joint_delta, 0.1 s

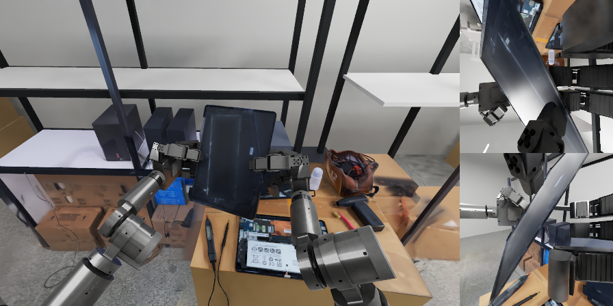R joints -91 121 -155 115 95 80 109, 500 -75 286, 39 92 -6, -72 35 59, 52, tips -59 -60 141, -72 -120 138, -48 -140 138, -6 -90 64. L joints -112 -90 -57 93 -157 31 -118, 563 59 270, -19 -97 15, 83 -24 -50, 0, tips -57 100 107, -54 107 107, -24 109 102, -11 105 33. Torso joints 257. Base. Camera 54 1 646, 81 0 -58, -1 -100 0

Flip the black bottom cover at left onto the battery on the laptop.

R501502501495499499503503t500500500m500500500r500500500 Li500500500m500500500r500500500 B500500500
